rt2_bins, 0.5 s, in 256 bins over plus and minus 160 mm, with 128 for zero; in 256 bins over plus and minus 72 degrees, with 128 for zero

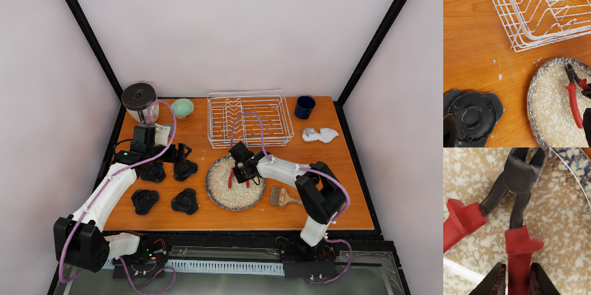R 302 -96 42, 34 7 -94, 39 -92 7, 14. L 329 158 199, 54 -50 -68, -35 -87 36, 89. Camera -155 -12 967, 54 1 -84, -1 -100 -2

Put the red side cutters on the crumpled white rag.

0 128 128 127 128 129 128 255 128 128 128 128 128 128 0
